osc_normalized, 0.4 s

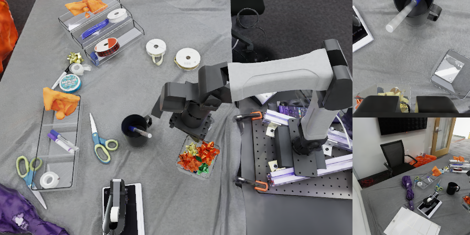R 348 47 176, 21 4 -98, -30 -95 -10, 1. Camera 393 339 886, 3 -45 -89, -100 -7 1

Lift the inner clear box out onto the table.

[0.009, 0.095, -0.283, 0.000, -0.005, 0.060, 1.00]
